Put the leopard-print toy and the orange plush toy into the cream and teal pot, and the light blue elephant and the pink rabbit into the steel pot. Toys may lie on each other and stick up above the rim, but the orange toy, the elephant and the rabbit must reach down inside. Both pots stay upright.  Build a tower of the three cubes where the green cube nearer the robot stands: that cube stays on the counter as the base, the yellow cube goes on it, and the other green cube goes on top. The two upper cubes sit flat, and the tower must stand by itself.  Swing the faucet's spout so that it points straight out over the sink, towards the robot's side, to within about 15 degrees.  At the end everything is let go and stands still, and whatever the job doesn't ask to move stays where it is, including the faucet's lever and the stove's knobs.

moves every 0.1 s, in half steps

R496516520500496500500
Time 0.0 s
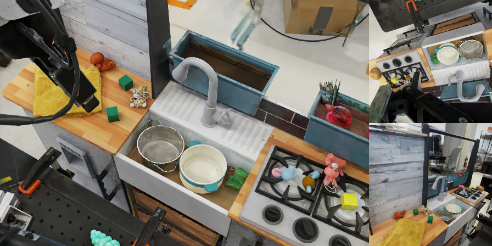C556 R459623344527596501435517574090e387528242

R491534539502490501500
R482562574504482499500
R475586601504478499500
R471608621504472499500
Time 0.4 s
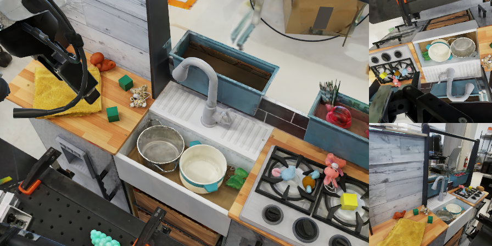C556 R457628351527596505431516570090e390525246

R471620634504472499500
R471624640504470501500
R475624647506470502500
R477622654505472504500
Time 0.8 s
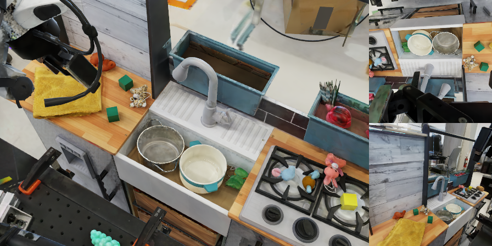C556 R451647370529595513419517557090e404521269

R476622656507472504500
R475624660506472506500
R472626663508472507500
R472628663508472507500
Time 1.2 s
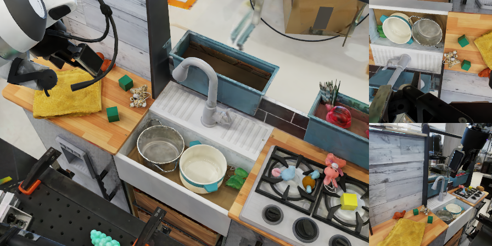C556 R447663390526594519411516543090e423526292

R473628664508472507500
R473630664509472505500
R472630663509472503500
R472630663510470501500
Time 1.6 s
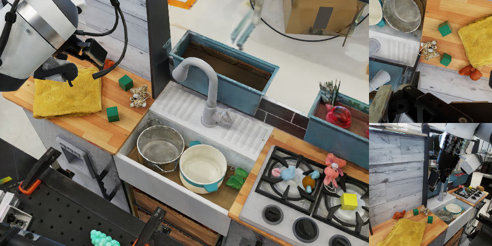C556 R442681410521594526405513530090e437540313

R472628661510470501500
R475628660510470501500
R479630659511468499500
R485624649511468499500
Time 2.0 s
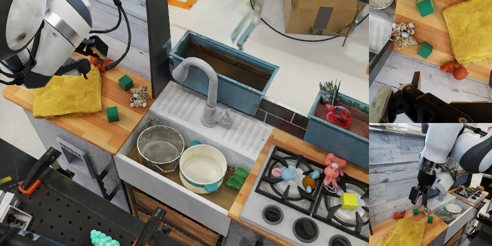C556 R437698429516594531402511516090e441559329

R491620636511470497500
R498600609509474497500
R505580588509478497500
R507548563508486496500
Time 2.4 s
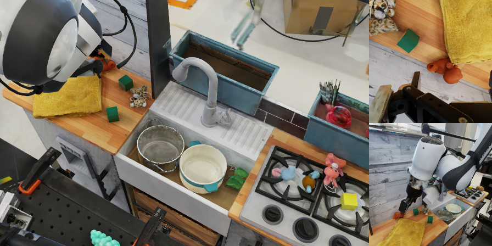C556 R435714441512593534401511506090e442577338

R508522545508490496500
R508502532508492496500
R506494525505494497500
R506492519505494497500
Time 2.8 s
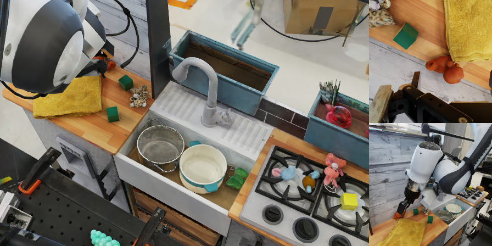C556 R436716445512593536401511504090e443581339

R505494516503496497500
R503496511
R502500507
hold
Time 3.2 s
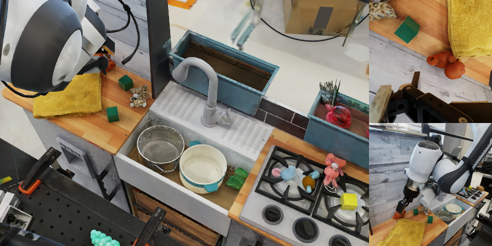C556 R436715446512592537401512503090e442582339

hold
hold
hold
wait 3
R503510505506504515500
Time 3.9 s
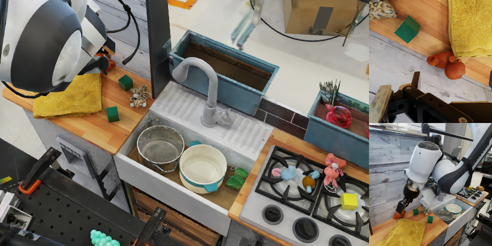C556 R436715447512592537401512503090e443583339

R507520511512510527500
R513532513515514539500
R518542514517518545500
R513544519517520550500
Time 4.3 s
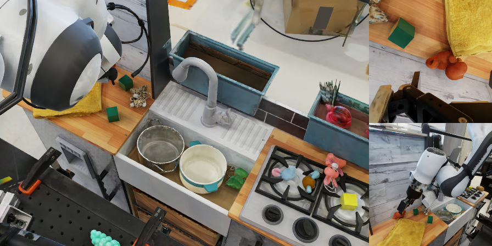C556 R438719447500590543400496508090e448589338

R508542526519520551500
R501542534515516539500
R498540537510512527500
R495530534507508517500
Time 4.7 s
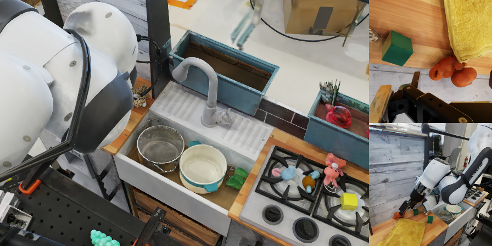C556 R439726449488586549403480513090e456601335

R491522535504506512500
R492516531503504509500
R495514528502504507500
R499516523501504504500
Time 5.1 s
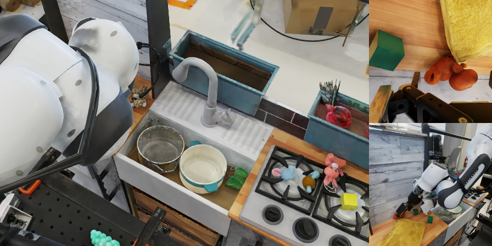C556 R438729453486585551404477513090e456607335

R501516517499504504500
R501516517497504503500
R499516516497504503500
R497514516497504503500
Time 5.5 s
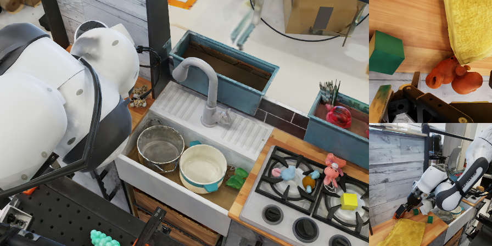C556 R438731454486584552404476512090e455611334

R498510512495504503500
R499506510495504503500
R499502508495504503500
R500500506495504503500
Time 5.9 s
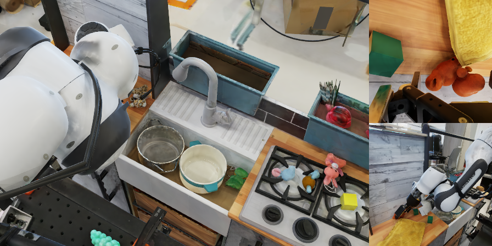C556 R438732455486584552404476513090e455613335

R498500506495504503460
R499500504495504503460
R497498503497502503460
R497498501497502501460
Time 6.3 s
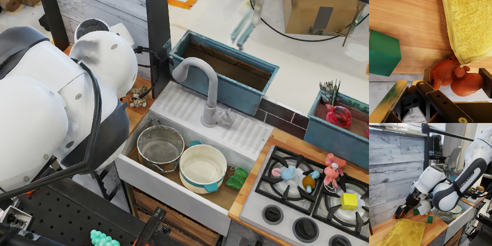C556 R438732456486585551404476514062e455613335

R500500500497500501460
R503502499499500502460
R503500499500500500460
R503500499500500500460e497496501
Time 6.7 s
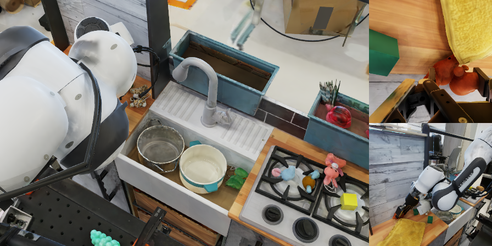C556 R437732456486585550404475515054e454613335

R503500499500500500460
hold
hold
hold
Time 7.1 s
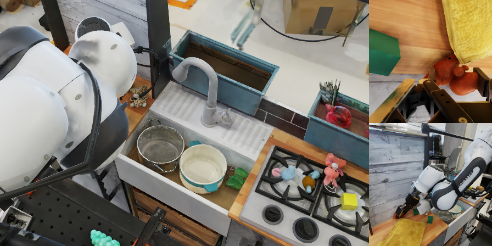C556 R438732456486585550404475515054e454613335

hold
hold
hold
hold
R498496499
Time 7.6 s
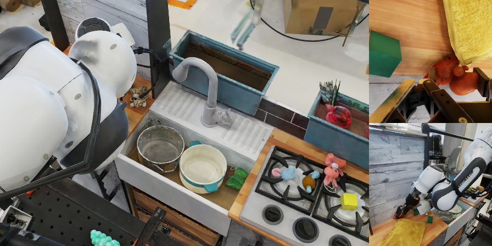C556 R438733456486585550404475515054e454613335

R498496499
R498496499
R500496500
R501496498
R501496498
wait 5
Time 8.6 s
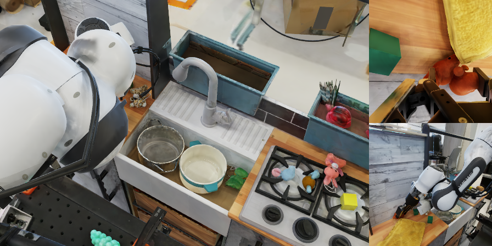C556 R438732456486585551404476514054e454613335

hold
hold
hold
hold
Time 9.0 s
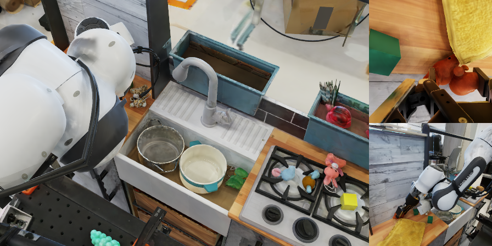C556 R438732456486585550404476514054e454613335

hold
R497480497
R494460492
R492438474496504499490
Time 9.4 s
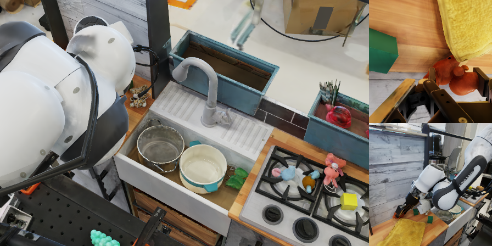C556 R437730456486585551404475515054e454609335

R489426456491506497490
R493412420479508493490
R496400391470512490490
R526404363468514489490
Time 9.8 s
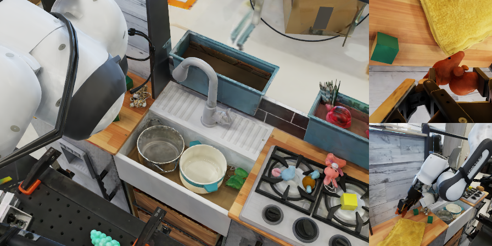C556 R437719448489589545406476523054e455592335

R554412343466516487490
R590438340470516490490
R610460345473516493490
R623480357476516496490e545422428
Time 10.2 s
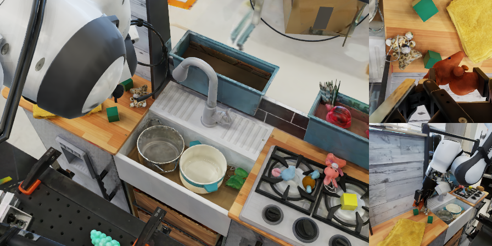C556 R452710427498594533408485536054e458573327

R622492374477514499490e545446433
R617498387477512499490
R613498398479510499490
R613496405480510498490
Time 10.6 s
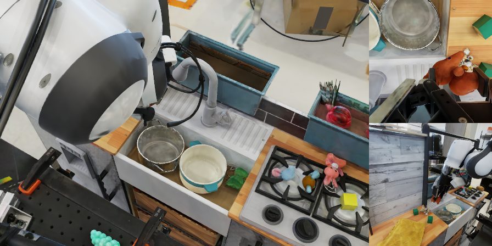C556 R474711408502597523413490549054e465566317

R614494409482510498490
R613498413481510500490
R614504415481508500490
R610526420483508501490
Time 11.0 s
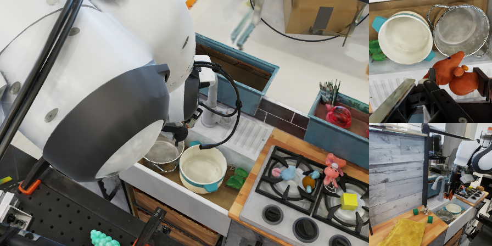C556 R495712391505599513419497558054e471564309

R607548430485506501490
R585584454491502501490
R563614481
R531626508499494504490e531614533
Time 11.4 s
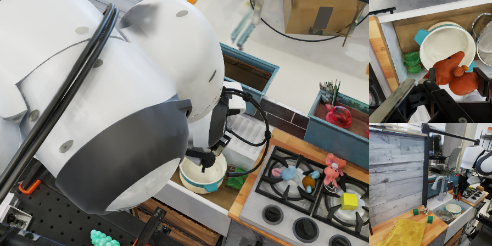C556 R509720377506600505423501563054e475568305

R511628531503492503490e525618540
R500618544506492502490
R498608552506490500490
R498598550506490500490
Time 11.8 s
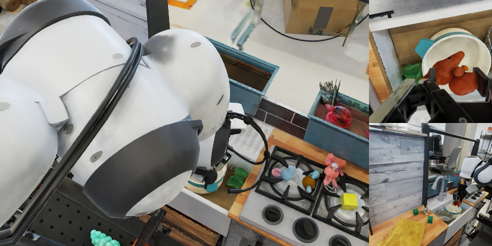C556 R509734376505600505423501564054e478580309

R501594547506492500490
R500588544504492499490
R501586542504492499490
R499582542504490499490
